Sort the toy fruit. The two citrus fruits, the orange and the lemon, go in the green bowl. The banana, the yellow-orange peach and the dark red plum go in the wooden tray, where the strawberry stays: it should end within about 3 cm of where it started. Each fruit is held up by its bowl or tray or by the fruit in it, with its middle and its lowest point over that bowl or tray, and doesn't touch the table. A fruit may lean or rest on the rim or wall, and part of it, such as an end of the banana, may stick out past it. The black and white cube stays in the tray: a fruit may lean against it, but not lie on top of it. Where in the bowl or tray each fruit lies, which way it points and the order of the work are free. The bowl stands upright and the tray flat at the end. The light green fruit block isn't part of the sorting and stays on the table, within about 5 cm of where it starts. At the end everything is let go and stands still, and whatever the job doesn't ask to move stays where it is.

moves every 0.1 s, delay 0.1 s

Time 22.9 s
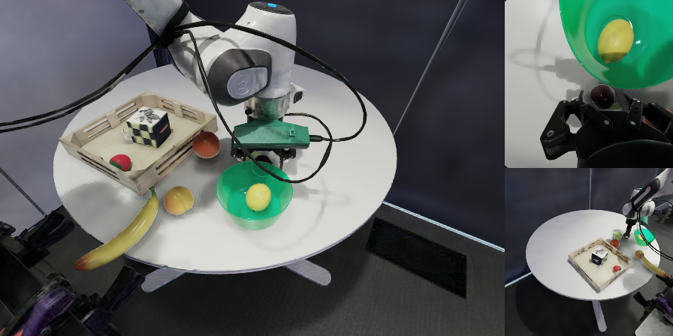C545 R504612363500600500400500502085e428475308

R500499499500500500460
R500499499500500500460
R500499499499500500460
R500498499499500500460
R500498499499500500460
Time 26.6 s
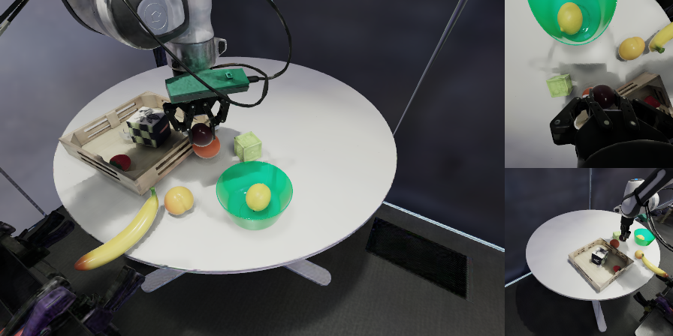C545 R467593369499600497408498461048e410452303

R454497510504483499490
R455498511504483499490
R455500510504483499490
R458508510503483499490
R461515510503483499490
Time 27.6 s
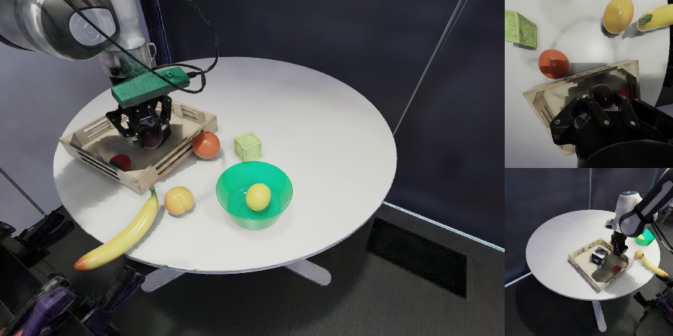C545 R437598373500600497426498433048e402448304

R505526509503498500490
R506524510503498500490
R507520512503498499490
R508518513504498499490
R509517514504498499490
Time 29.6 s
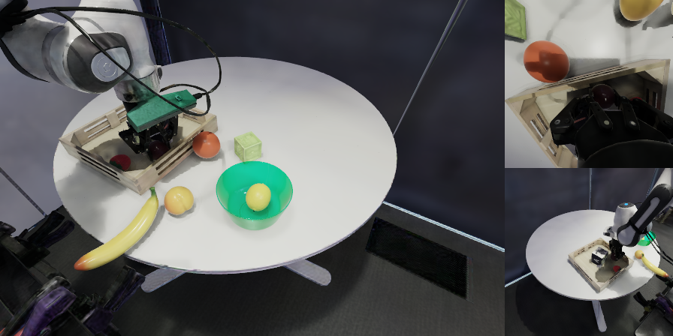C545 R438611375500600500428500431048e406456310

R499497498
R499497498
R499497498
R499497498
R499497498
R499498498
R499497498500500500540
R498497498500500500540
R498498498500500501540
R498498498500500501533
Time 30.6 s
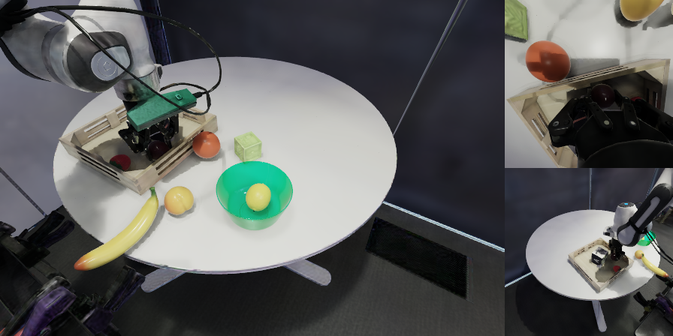C545 R438610376501600500428501431060e406456310

R498487497500500501524
R499475497499500501514
R506458498499500501505
R512445499
R522448500
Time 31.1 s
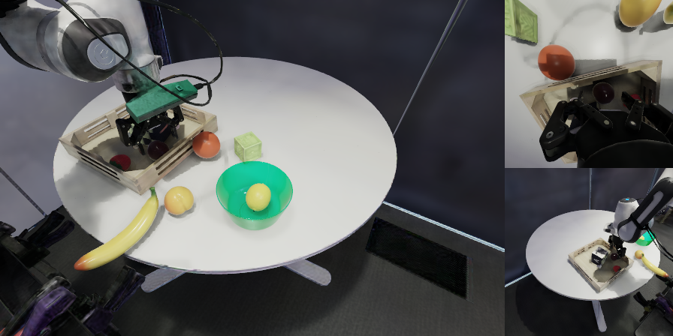C545 R440603376501600501428501431088e405453307

R530457501
R530471502
R534485505
R535494508
R534499510
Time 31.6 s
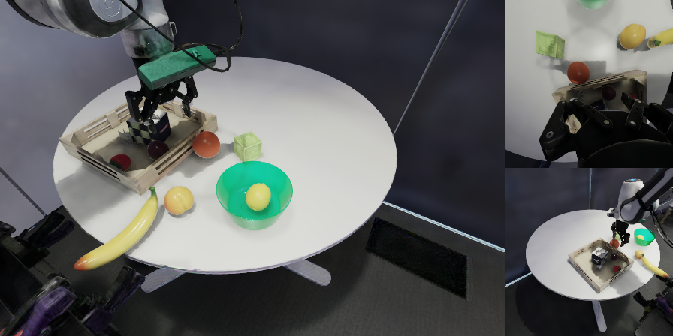C545 R452588376502600501428502431088e404447300

R527504511
R522511511
R518515511
R516517510
R515516509
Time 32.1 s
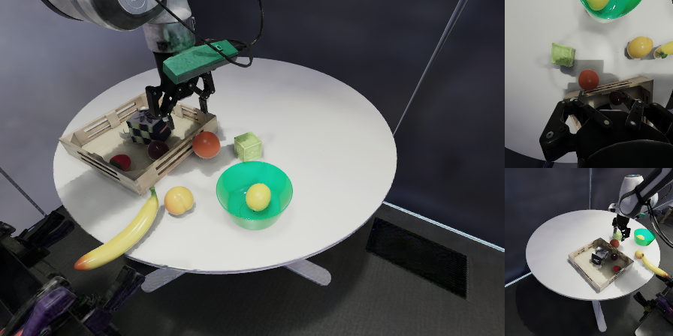C545 R461587377502600501428502431088e408449300

R513515509
R512513508
R512512508
R512512507
R511512507
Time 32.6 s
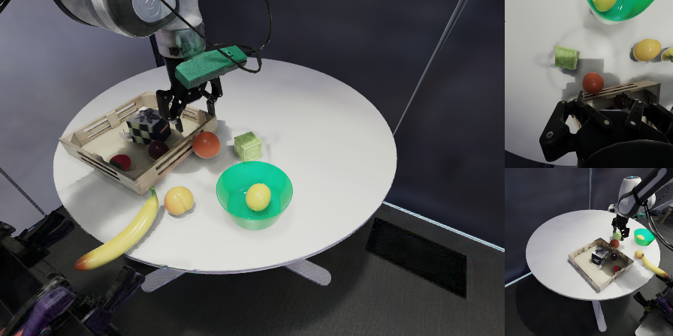C545 R465589378502600501428502431088e411452302

R508511506
R505510506
R503508505
R503508505
R503507505
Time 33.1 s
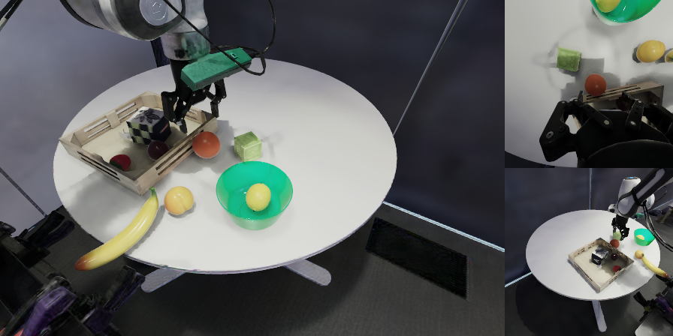C545 R467591378501600501428502431088e412453303

R502507505
R502506504
R501503502
R500501501
hold
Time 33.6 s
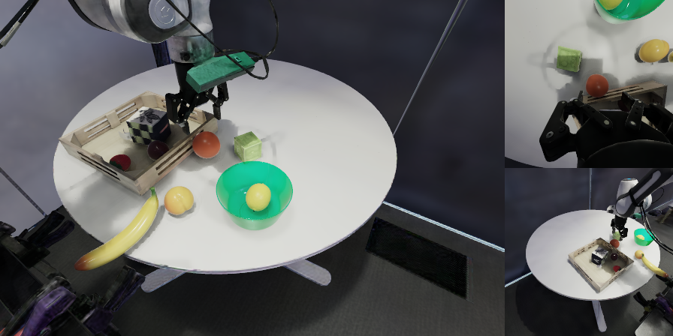C545 R468593380500600500428500431088e413455304

R498498500
R498498499
R498498499
R498498499
R498498499
R499498499
R499498498
R499498498
R499512501
R499524502
R499533504
R500530505
R503530508
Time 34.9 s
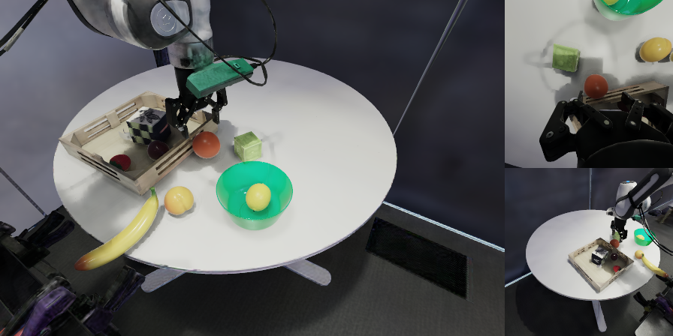C545 R467597379498600498428498431088e414457306

R505527509
R506525510502500497500
R506523510502500497500
R506521509502500497500
R506519509502500497500
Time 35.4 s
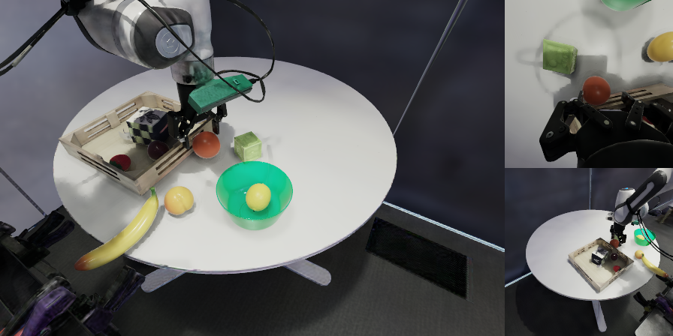C545 R466604379498600499428497431088e416461308

R506518508
R506517508
R506517508
R506514508
R506512508
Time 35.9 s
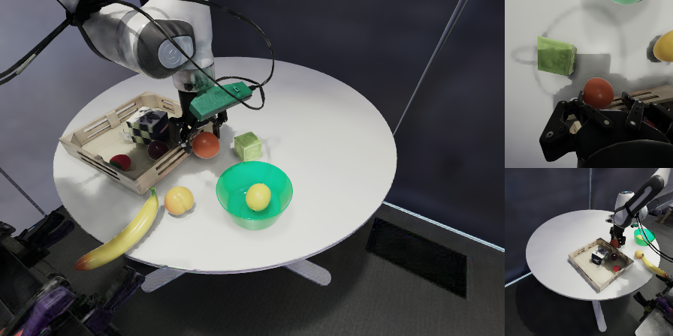C545 R466608379498600499428498431088e417463309

R506510508
R506508507
R506508507
R506508507
R505508506
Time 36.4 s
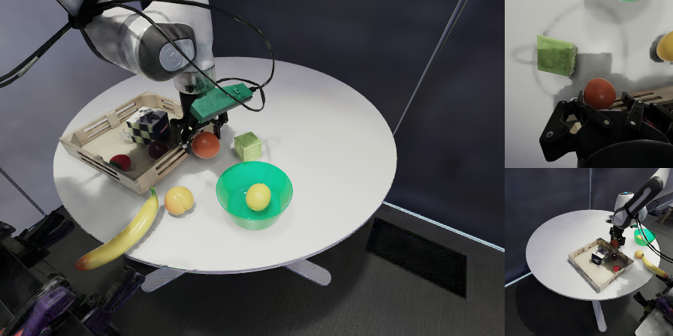C545 R466609380498600500428499431088e418464310

R504506503
R504503501
R503500500
R502498499
R501498499
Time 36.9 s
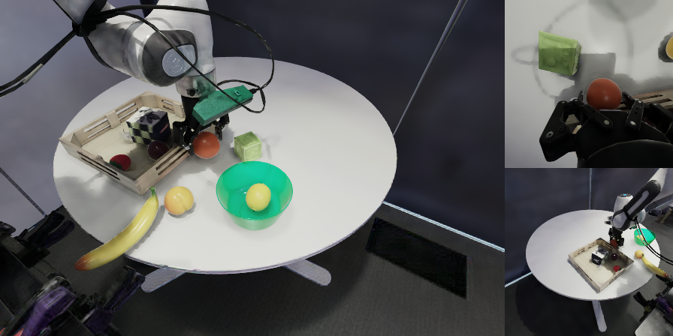C545 R468611381500600500428500431088e418466311

R500498499
R499499498
R499499498
R499499498
R499499499
R499499499
R498499499
R498499499499500501460
R499498499499500501460
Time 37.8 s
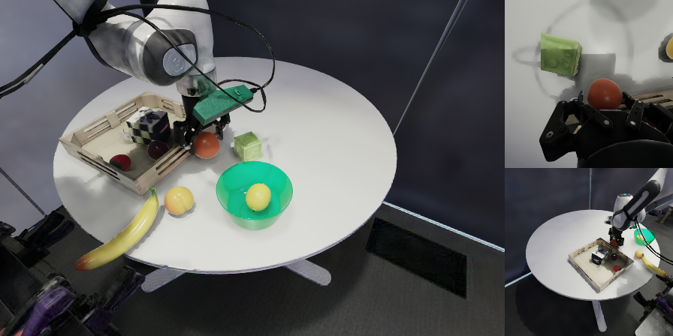C545 R468611381501600500428501431087e418466311

R499498498499500501460
R499498498499500501460
R499498498499500501460
R499499498499500501460
R499487499500500501460
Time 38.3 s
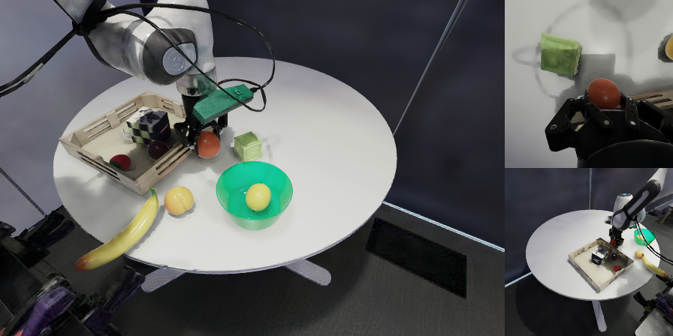C545 R468610381500600500428500431067e418466311

R499476499
R499459500
R499445499
R497455498
R495470496
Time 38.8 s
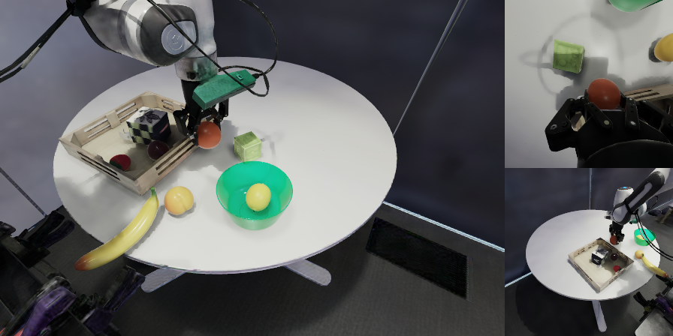C545 R469601382501600499428500431067e416462309

R493487495
R492498495
R494502496
R497500499
R500498502
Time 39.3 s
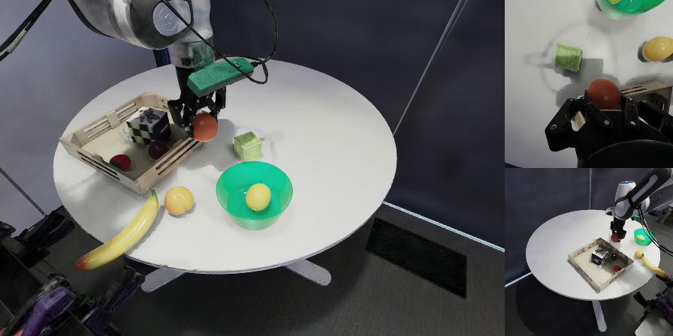C545 R467596380500600498428499431067e414457306

R502497504
R502497504
R501499503
hold
hold
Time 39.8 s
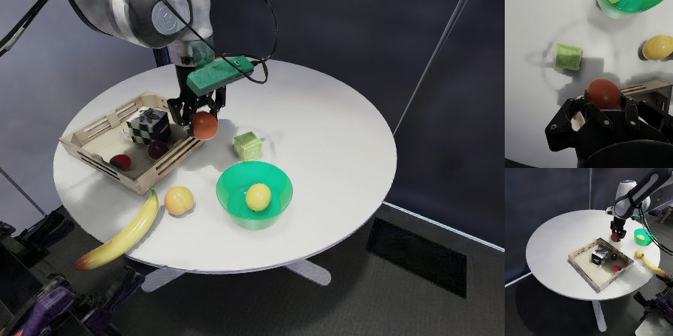C545 R467595381499600500427500431067e414457305

hold
hold
hold
R503487496499505500490
R505473492499511500490
R512468480499515499490
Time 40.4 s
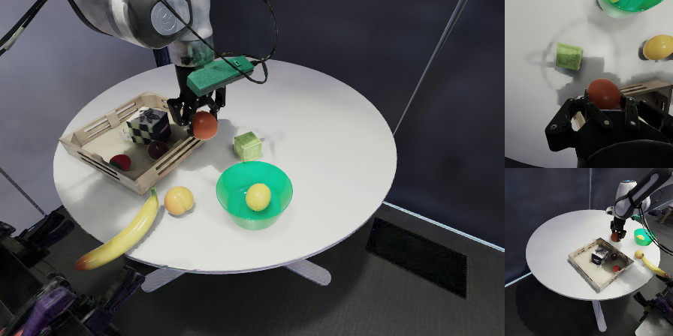C545 R468594381500600501427500432067e414456305

R516467467498518500490
R518471456498519500490
R512480463497515501490
R511488461497515501490
R511492461497516501490
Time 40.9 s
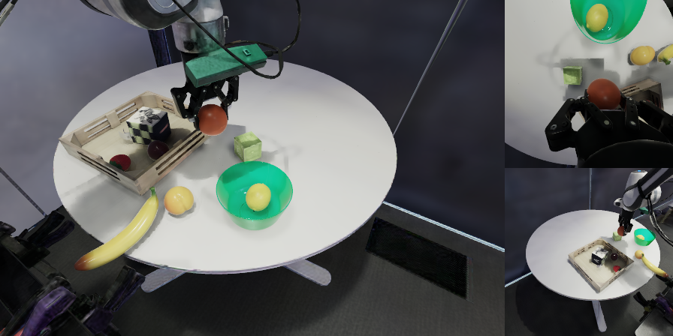C545 R475585372501600502416502446067e412450298

R515495457497518501490
R512495466498514501490
R514496465498515501490
R516497464499516501490
R519498460499518500490
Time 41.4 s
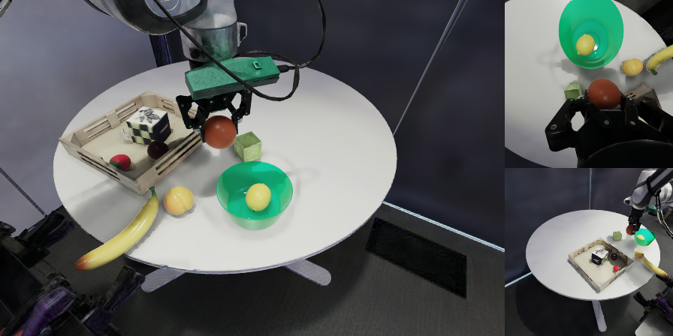C545 R481584358500600501408500462067e412447294

R515498468499514500490
R516499468499514499490
R517501468499516499490
R519503464499518499490
R516502471500514500490
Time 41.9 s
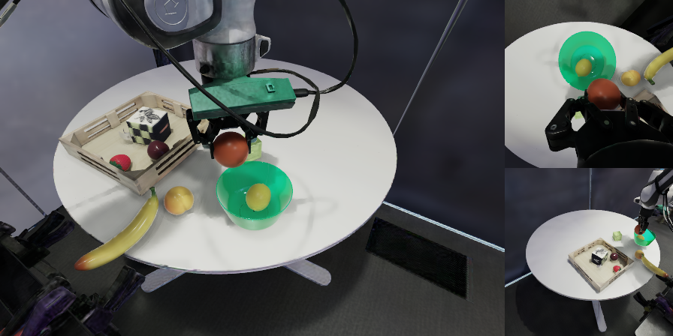C545 R488584345500600500402500479067e413446290

R517507470500514500490
R518511470500515499490
R519515468499516499490
R516515474499514499490
R513520483499509500490
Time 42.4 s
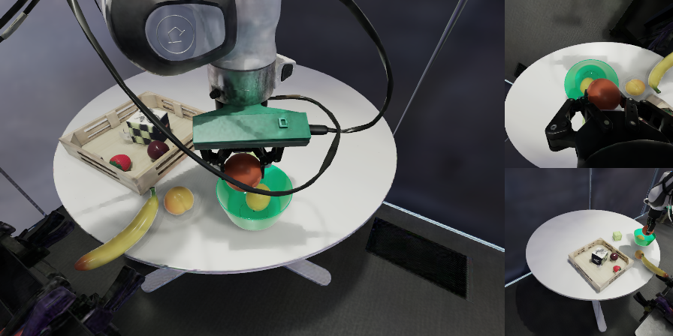C545 R494587332499600501400500496067e416446288

R511524491499506500490
R510526495499503499490
R509525497
R509522498
R509518499
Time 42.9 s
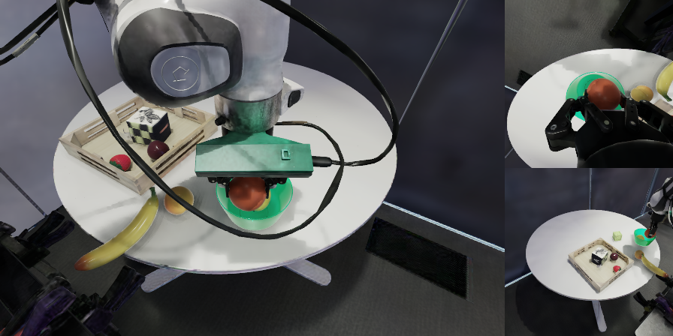C545 R496593327500600500400500501067e419449288

R509516500
R509514500
R509514500
R509514501
R509512502
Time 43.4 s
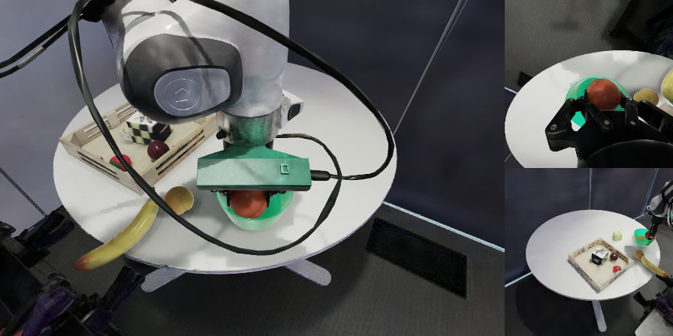C545 R496597325500600500400500502067e421450289

R509510503
R508508504
R508507505
R508506505
R508506505
R508506504
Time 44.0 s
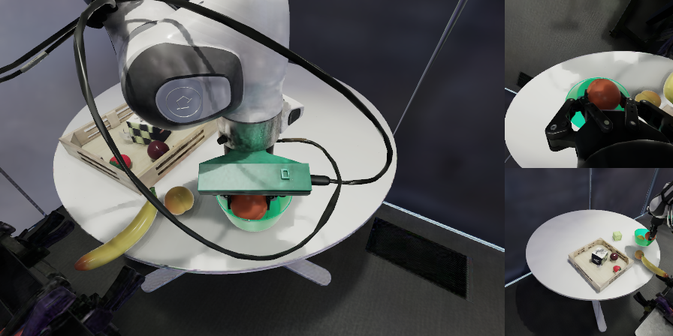C545 R496599325500600500400500502067e422451289

R506505503
R504503502
R502501501
hold
R499498500
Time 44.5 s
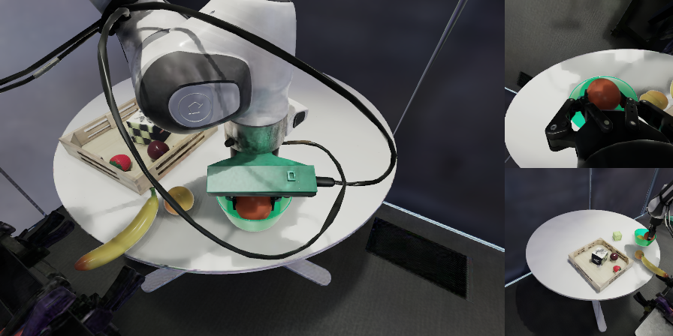C545 R499601326501600500400501502067e424453290

R498498500
R498498499
R498498499
R498498499
R498498499
R498498499
R498498499
R498498499500500501514
R498498499500500501511
R498497499500500501511
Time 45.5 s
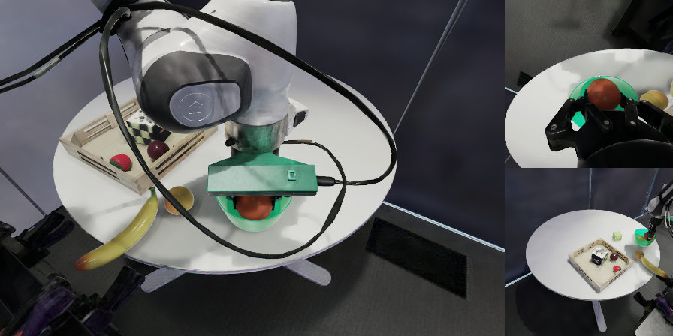C545 R499600326501600500400501502069e424453290

R498497500500500501506
R498483500500503500500
R498470500500506500500
R483458498500511500500
R467452496499516500500
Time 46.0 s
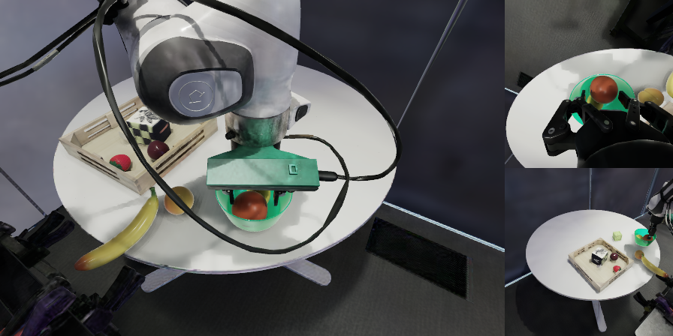C545 R498596327500600501400500504078e421451289

R452463492499517500500
R443476491499516499500
R440488490498514499500
R442496489498514498500
R447499489499514497500
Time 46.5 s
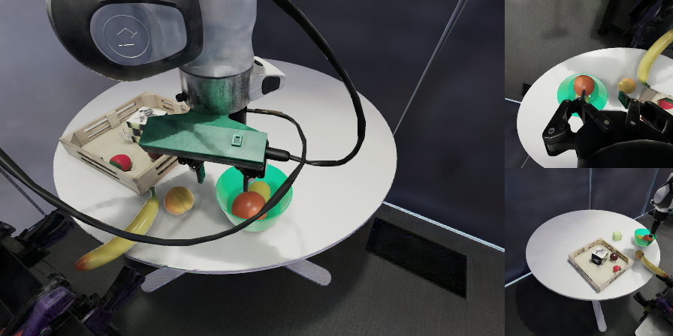C545 R483585326497600501402497522078e409441284

R450499489499514496500
R451499489499513496500
R451498490500513496500
R451497491500513496500
R451497491500513496500
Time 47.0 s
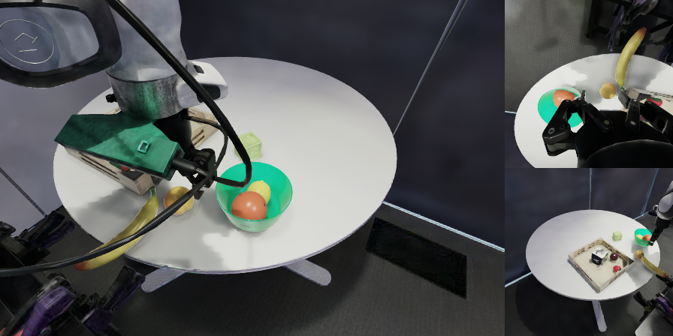C545 R464586324496600500407497537078e400436280

R453497492500513496500
R457497493501511496500
R467497495501509496500
R476504496501506496500
R484510497501504496500
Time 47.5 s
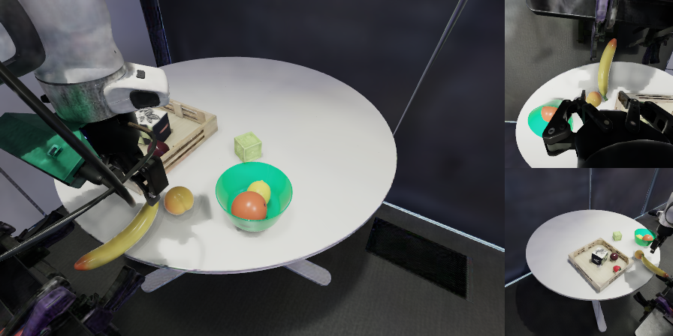C545 R447586322497600499412498548078e393432275

R489514499501503497500
R492515500501502497500
R494515502501502497500
R495516503501502497500
R495516504501502498500
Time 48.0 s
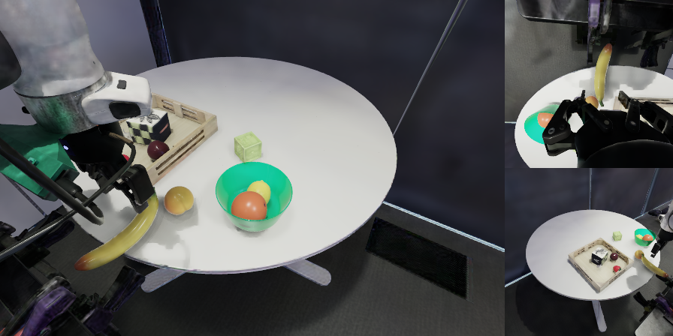C545 R443588320498600499413499549078e392432275

R495516504501502498500
R496516504
R498514503
R499511503
R501509503
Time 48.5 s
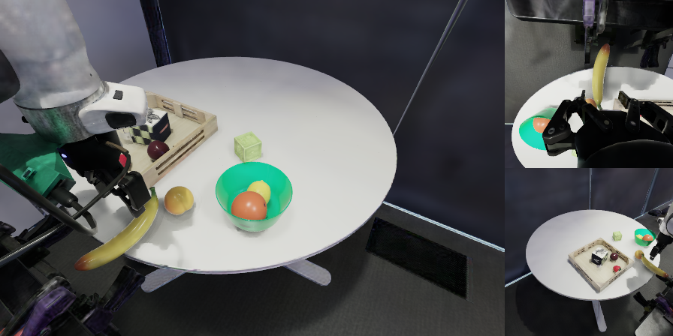C545 R441592320498600500413498550078e393433278

R501507503
R501506503
R501506503
R501506502
R501505501
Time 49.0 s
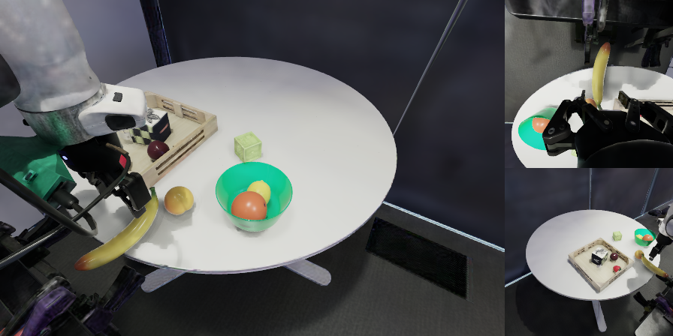C545 R441593321499600500413499550078e394433279

R501502500
hold
R502499499
R502498500
hold
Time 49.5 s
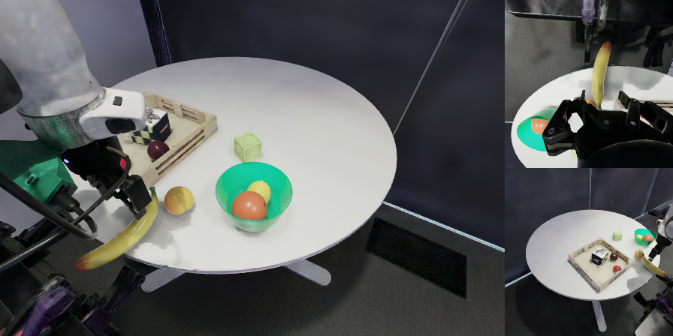C545 R441594321500600500413500550078e395434280

hold
hold
hold
hold
hold
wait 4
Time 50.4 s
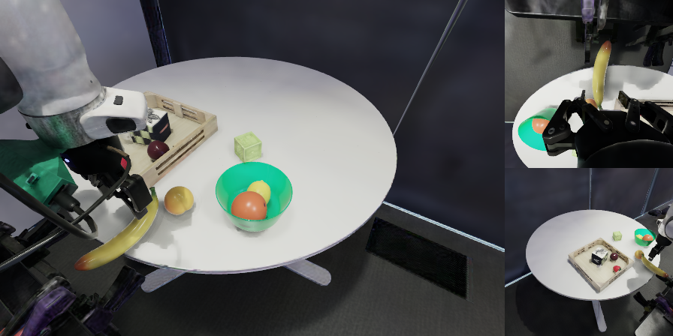C545 R441594321500600500414500550078e395434281

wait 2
R500514500499498500492
R500525500499497500492
R501534501499496500493
R502532501500497500500
R503533501
R504531501
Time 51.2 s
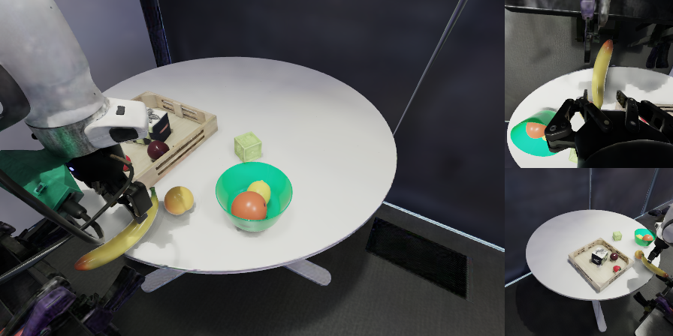C545 R440599321500600500413501549070e398436285

R505529501
R504526501
R503523501
R503521501
R502520501
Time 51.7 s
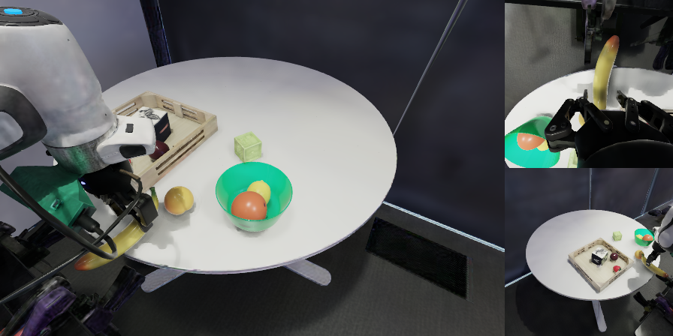C545 R441605321500600499413501548069e404441290

R502519501
R502519501
R502516501
R502513501
R502511501
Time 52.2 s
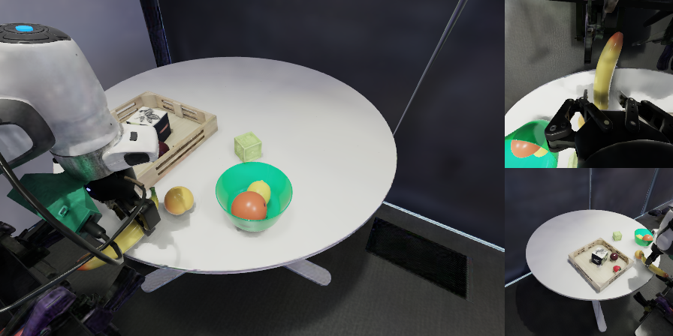C545 R441609321500600499412501548069e407443293

R502509501
R501508500
R501506500
R500503500
hold
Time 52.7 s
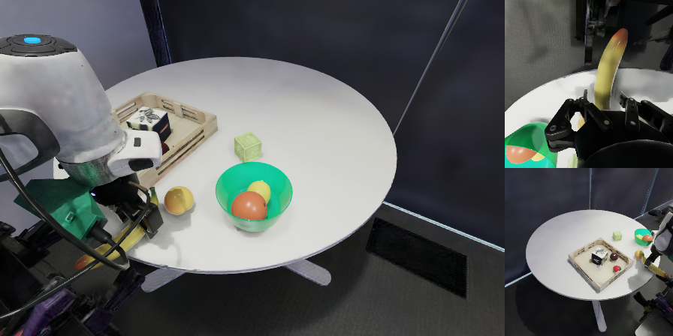C545 R442611321500600500412500548069e409445294

hold
R500498500
R500498500
R500498500
R500498500
R499498499
R499498499
R499498499
R499498499
R499498499500500500460
R499498499500500500460
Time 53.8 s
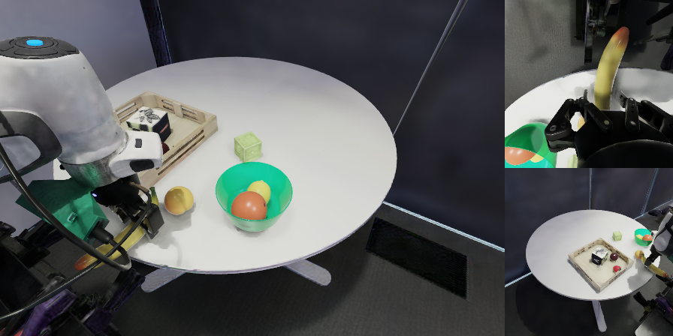C545 R442612321500600500412500548068e410446294

R499498499500500500460
R499497499500500500460
R499497499499500500460
R499498499499500500462
R498487498499500500464
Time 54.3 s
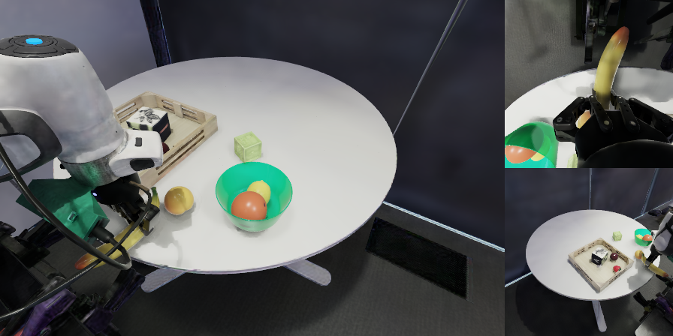C545 R442611322500600501412500548036e409445293

R498476498499500501464
R497459499499500501464
R497446499
R496455499
R494469499
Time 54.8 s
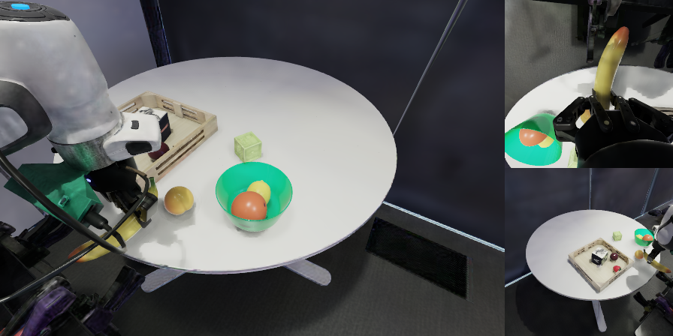C545 R443602322500600500412500547036e402440289

R493485497
R495497496
R497502497
R498502498
hold
